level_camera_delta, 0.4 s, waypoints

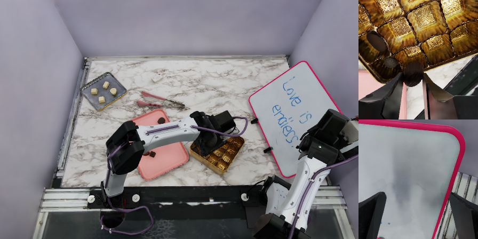R 532 734 319, 82 50 29, 33 0 -94, 88. L 107 860 347, 28 95 14, 50 -2 -87, 26. Camera 953, 0 87 50, 100 0 0

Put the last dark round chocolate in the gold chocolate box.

R500500500 L504498503504498499489
